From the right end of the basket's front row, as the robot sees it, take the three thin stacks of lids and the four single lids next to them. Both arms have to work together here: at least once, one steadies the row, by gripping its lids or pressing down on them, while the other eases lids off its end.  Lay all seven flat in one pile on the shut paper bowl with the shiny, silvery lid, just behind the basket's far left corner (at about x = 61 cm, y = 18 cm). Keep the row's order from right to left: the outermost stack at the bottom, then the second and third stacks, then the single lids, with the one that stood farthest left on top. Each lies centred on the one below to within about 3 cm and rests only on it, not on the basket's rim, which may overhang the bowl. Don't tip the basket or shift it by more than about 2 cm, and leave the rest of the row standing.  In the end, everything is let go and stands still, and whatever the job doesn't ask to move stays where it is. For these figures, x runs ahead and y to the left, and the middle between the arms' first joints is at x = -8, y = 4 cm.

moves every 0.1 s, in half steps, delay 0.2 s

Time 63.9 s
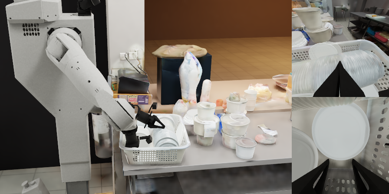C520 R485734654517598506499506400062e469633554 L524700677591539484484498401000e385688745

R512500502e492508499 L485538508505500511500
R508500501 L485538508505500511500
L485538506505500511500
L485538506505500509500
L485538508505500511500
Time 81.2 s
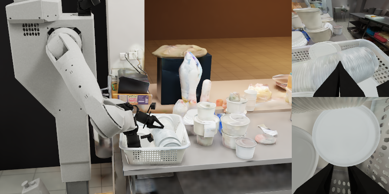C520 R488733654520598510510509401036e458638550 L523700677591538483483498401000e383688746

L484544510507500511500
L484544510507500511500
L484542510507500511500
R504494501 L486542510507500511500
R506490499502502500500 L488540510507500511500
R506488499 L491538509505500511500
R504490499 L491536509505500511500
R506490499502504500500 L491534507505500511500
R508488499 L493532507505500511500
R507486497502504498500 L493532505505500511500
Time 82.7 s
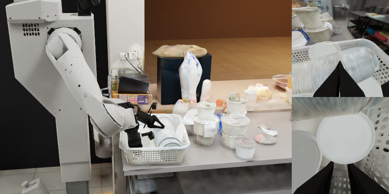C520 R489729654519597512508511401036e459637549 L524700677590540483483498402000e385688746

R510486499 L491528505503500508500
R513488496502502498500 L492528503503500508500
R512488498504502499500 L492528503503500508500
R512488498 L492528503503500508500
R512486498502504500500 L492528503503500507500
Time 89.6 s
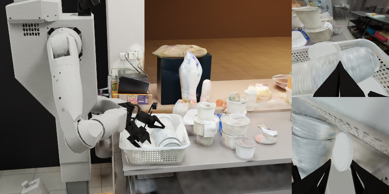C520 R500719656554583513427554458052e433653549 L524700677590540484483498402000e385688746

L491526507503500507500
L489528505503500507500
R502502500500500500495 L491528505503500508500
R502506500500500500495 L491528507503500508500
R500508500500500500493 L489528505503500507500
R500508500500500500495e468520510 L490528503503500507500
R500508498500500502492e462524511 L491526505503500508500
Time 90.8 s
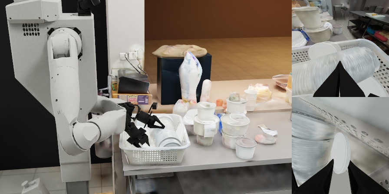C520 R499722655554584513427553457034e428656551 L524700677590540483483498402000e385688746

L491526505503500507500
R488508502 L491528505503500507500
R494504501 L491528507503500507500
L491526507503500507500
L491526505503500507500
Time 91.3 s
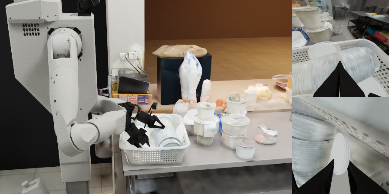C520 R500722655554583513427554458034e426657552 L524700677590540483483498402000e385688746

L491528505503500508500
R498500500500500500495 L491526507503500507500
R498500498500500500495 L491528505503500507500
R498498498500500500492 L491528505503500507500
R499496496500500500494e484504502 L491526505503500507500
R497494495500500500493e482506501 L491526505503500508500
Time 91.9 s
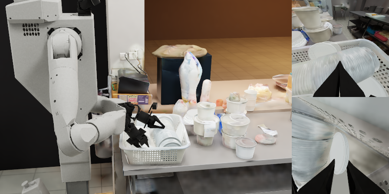C520 R500722655554583513427554458030e425657552 L524700677590540483483498402000e385688746

R492498497500500500494 L491528507503500508500
R488500498500500502493 L489528505503500508500
R490496497500500502495 L490528503503500507500
R493494493498500502495 L490528503505500507500
R493492493497498504492 L491528505505500509500
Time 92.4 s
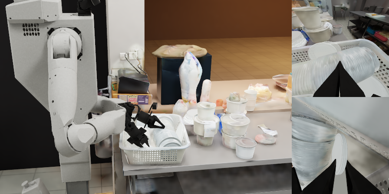C520 R501720654555583512427555458023e423658552 L524700677590540483483498402000e385688746

R495492493500500502492 L493526507503500507500
R497490492500500502492e490498497 L491526507503500507500
R495490493497500504492e490498497 L491528507503500507500
R489494494497498504493 L491528507503500507500
R491492495499500504494 L489528505503500507500
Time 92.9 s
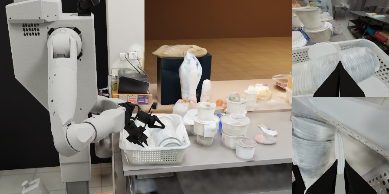C520 R499717653553584512426553458014e423657550 L524700677590540484483498402000e385688746

R493488495 L489528505503500507500
R493488491497500504495 L491526507503500507500
R495486493 L491526507503500507500
R497490493 L491526507503500507500
R500494498500500500506 L491528507503500507500
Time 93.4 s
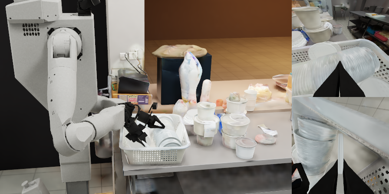C520 R498715653552585511426551457011e423656550 L524700677590540484483498402000e385688746

R502496498 L491528505503500507500
L489528505503500508500
L491526507503500507500
L489528505503500507500
L489528505503500508500
L491526507503500507500
L489528505503500507500
L489526505503500507500
L493520505503500508500
L495512505503500507500
L496504501503500507500
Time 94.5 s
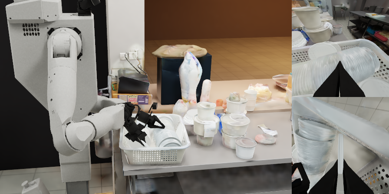C520 R497714652551585511425551457011e423655549 L524700677590541483483498402000e385688746

L500496500503500507500
L493476503502502502500
L486456502500504498500
R496498501496494497500 L463448505496514487500
R490496503495488495500 L445450506493522479500
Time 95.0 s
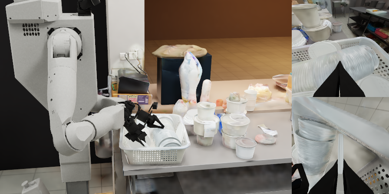C520 R497714652551585511425551457011e423655549 L523699677588545483481500402000e385688747

R492496501494490497500 L452476513498516484500
R492496501493486495500 L444496510501516492500
R489492505491480491500 L438490497495520495500
R485492506491478491500 L427480490493524493500
R487494504491480491500e516478486 L425492501495522495500
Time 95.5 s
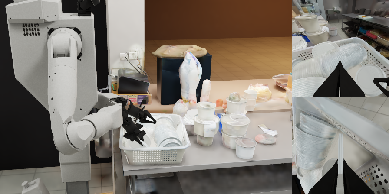C520 R495713653553584512431550448011e424653547 L511693678588536469467499406000e378684762

R492494503491480491500e518480486 L423500503496524497500
R498490502491480491500 L423500503496524497500
R504488501493488491500 L451494501496516497500
R498494502493486493500 L454490512496510497500
R491498505491482493500 L443484516492508497500
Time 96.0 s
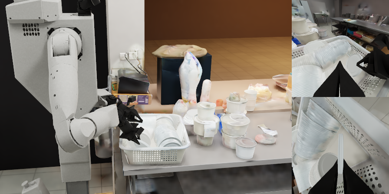C520 R492712654557581515446551433011e427649544 L492693678580532449447496415000e368675780

R489498505491480491500 L429478518490512497500
R496496501495488493500e515486492 L447496517498508500500
R496496501493486495500e517486492 L452496521498506500500
R502492502491484491500 L454482524494506497500
R503492505493486491500 L450478521492508497500
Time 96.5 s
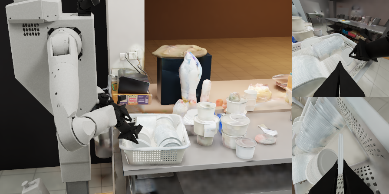C520 R488712655558580518458548423011e428647543 L479692681576529442442493419000e361667790

R497498504495488495500 L452492523496506497500
R496500501496490497500 L471492516
R493498503489484494500 L487490504
R493498507481474491500 L498488498
R492500513479472495500 L505486497
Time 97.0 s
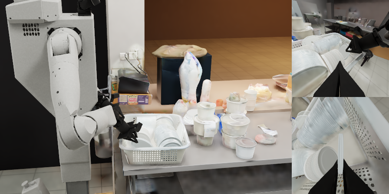C520 R488711655560578520469545416011e430645542 L469691686574527438438491422000e357658799

R498500514482470495500 L505486497
R503498508491482495500 L505486497
R506496503497496495500 L505488497
Re490508503 L504490499
Re490506503 L502494500
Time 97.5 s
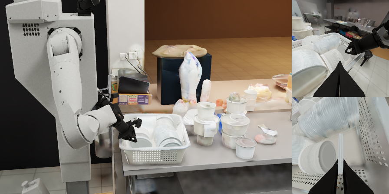C520 R487711657559578522489534407011e432644542 L469690686574527438438491422000e356658799

Re490506501
Re490506501
Re490506501
Re490506501
Re490504501
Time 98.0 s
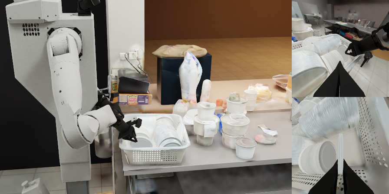C520 R487711657559578522490534407011e432644542 L469689686574526438438491422000e356658799

R498498498505502497500
R501492496509504491500
R499496496507504495500
R497500493
hold
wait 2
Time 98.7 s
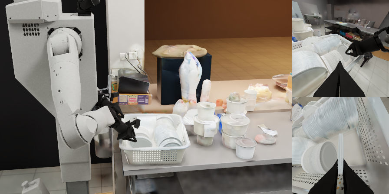C520 R486711657562575524489539408011e430644541 L469689686574526438438491422000e356658799

Re481510503
Re461520506
R490506503e446526508
R483510506e442530512
R492506503e433532515
R507498497e427532518
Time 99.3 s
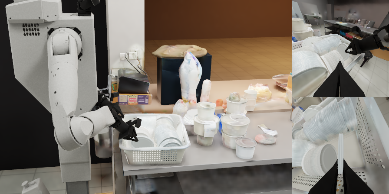C520 R487710657562575523488539408011e424646542 L469689686574526438438491422000e356658799

R503500496e420534521
R499502496e413536526
R493506493e409534529
R497504492e408534533
R501502490e410532538
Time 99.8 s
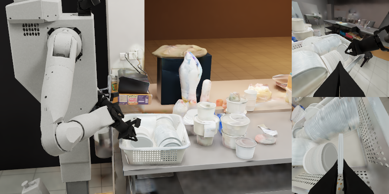C520 R487710658562574524489539409011e411653546 L469689686574526438438491422000e356658799

R501502490e409532542
R501502490e411530546
R499502490e412530548
R499502490e414528552
R501502490e415526557
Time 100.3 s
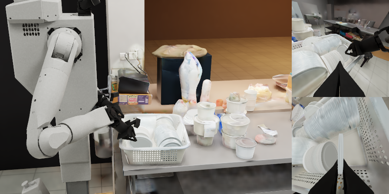C520 R486710658562574524489539409011e395659553 L469689686574526438438491422000e356658799

R501502492e417526561
R501502492e420524563
R499504492e422522566
R499502492e428518562
R499502494
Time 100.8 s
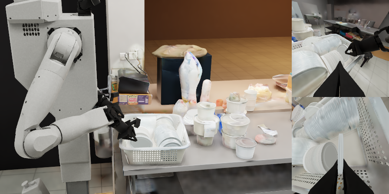C520 R487710658563574524489539409011e381664563 L469689686574526438438491422000e356658799

R501502494
R503500492
R505498491
hold
hold
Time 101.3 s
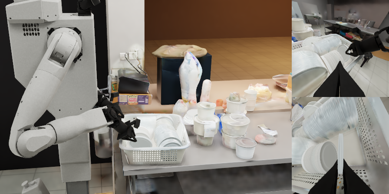C520 R487710657563574524488539409011e374666569 L469689686574526438438491422000e356658799

hold
hold
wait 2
R499502506490492503500
R498504512481486505500
R506500517477484507500e514530540
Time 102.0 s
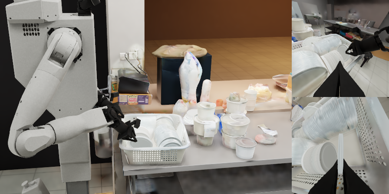C520 R486711656562575523489537408011e373667571 L469689686574526438438491422000e356658799

R512496516479486503500e502534557
R508496515490494503500
R502500514493494503500
R503506508489494505500e485518548
R507504511488494502500e481522562
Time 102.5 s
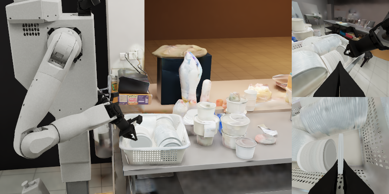C520 R486711660556581518498522403011e375672579 L469689686574526438438491422000e356658799

R501502520492496503500e483522564
R500500514
R499500504
hold
R503500496
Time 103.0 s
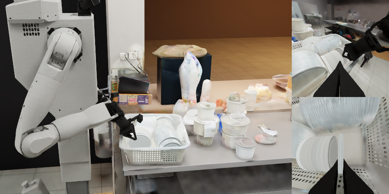C520 R486712664553583515503516401011e372676588 L469689686574526438438491422000e356658799

R503500496
R503500496
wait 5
R498504500
R496508497
R496508497e481500520
R498508500e476502529
R493508503
R493508509
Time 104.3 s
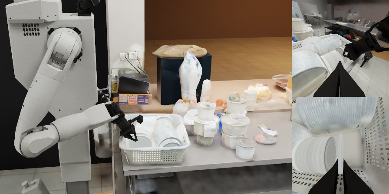C520 R487713661554583513503514401011e372675588 L469689686574526438438491422000e356658799

R497504506
R499502504e492502517
R497502504e492502517
R495502505
R495502505
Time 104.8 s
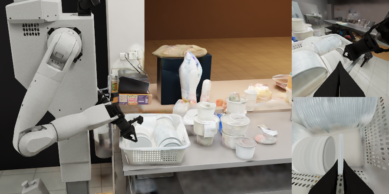C520 R486713662554583514503514401011e369676591 L469689686574526438438491422000e356658799

R497502504
hold
R497502506
R495502509
R497500510
R496500512e483504532
R499502508e481504536
R495506507
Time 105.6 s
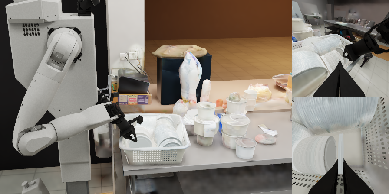C520 R486713663554583513503514401011e368676594 L469689686574526438438491422000e356658799

R497504504
hold
hold
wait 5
R498502500500498502514
R498500500500498502506
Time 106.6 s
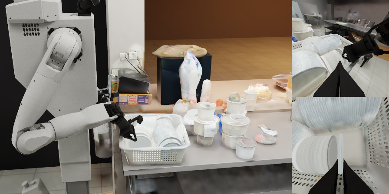C520 R486714664554583514502515401011e366676598 L469689686574526438438491422000e356658799

R502492500
R504484503504500501500e489502523
R503482505e488502529
R500500500500500500500
R500500500500500500500
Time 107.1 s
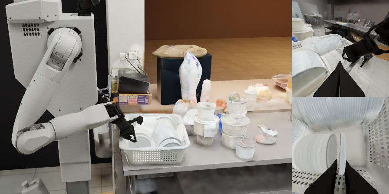C520 R486714664552584515503515401018e366676599 L469689686574526438438491422000e356658799

R503496496
R502494498
R502496498
R500496500
R502494500
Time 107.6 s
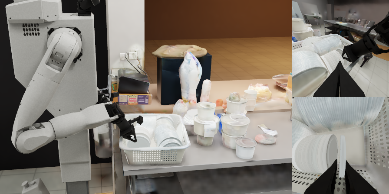C520 R486714664552584515503516401018e365676601 L469689686574526438438491422000e356658799

R502492500
R502490502
R502490502502502500500
R501490504
R499490506504502501500
R501490506
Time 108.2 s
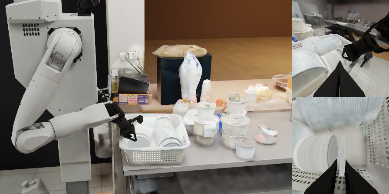C520 R486713664552584515503516401018e364677601 L469689686574526438438491422000e356658799

R501490506504500503500
R501490506
R501490504
R499494504e502502500 Le502500500
R499494504502500502500e502502502
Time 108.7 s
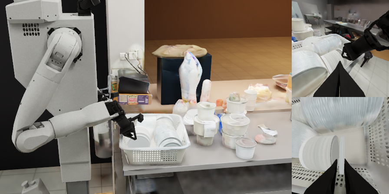C520 R485711665550585517502518402018e364677604 L469689686574526438438491422000e356658799

R502494502
R504494503
R502496502
hold
hold
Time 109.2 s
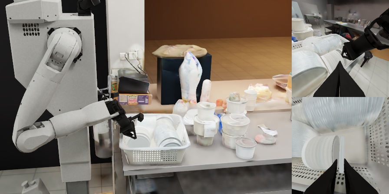C520 R485710666550585517502519402018e364677604 L470689686574526438438491422000e356658799

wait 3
R500496500506500499500
R498494500510500499500
R498492498510500499500
R494494497510500501500
R494494499512500502500
R496494499510500499500e502492470
R496494501510500499500e507492463
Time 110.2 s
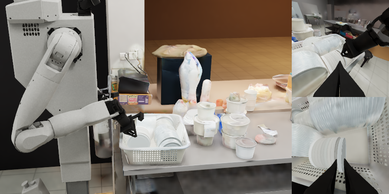C520 R486708667550583525502528404018e364677603 L470689686574526438438491422000e356658799

R496494497508498501500
R498496500506498501500
R500496502506500499500
R497500504e510496473
R496502501e514498472
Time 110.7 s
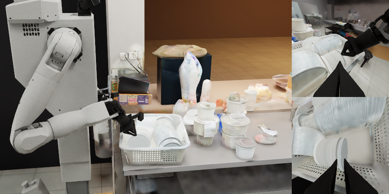C520 R485706667550581532503535406018e364675597 L470689686574526438438491422000e356658799

R501502496
R502500500
hold
Re507500493
Re507500493
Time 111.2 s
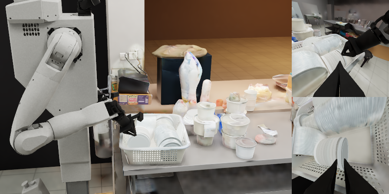C520 R485706667550581532502536407018e366675594 L470689686574526438438491422000e356658799

hold
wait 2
R500496500
R500492500
R500484500
R500478502
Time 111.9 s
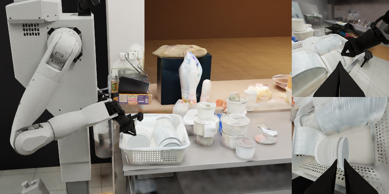C520 R485706667550580532502536407018e366675594 L470689686574526438438491422000e356658799

R500472498e510500487
R499468494e511498479
R500456474503500496500
R496448455505502495500
R491446448507504493500
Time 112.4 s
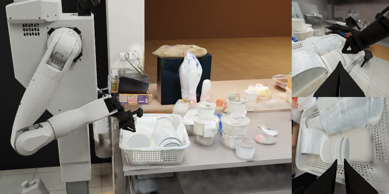C520 R485698666550580534502538407018e367674590 L470689686574526438438491422000e356658799

R484450453507502495500e486460429
R488472474e500474445
R493492491
hold
hold
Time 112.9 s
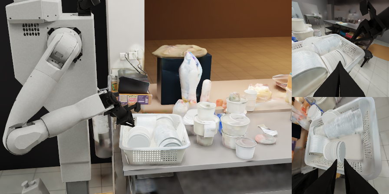C520 R484688656554576536503541409018e364668580 L470689686574526438438491422000e356658799

hold
hold
hold
hold
hold
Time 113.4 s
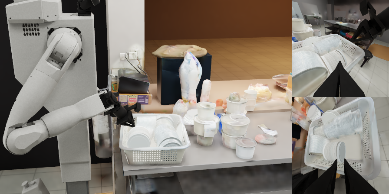C520 R484688656554576535502541409018e365668580 L470689686574526438438491422000e356658799

hold
hold
hold
hold
hold
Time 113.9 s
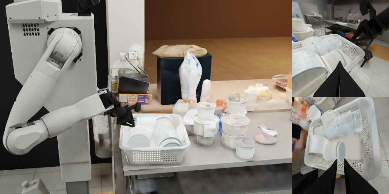C520 R484688656554576535502541409018e365668580 L470689686574526438438491422000e356658799

hold
hold
hold
hold
hold
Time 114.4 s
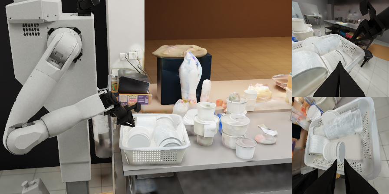C520 R484688656554576535502541409018e365668580 L470689686574526438438491422000e356658799

done
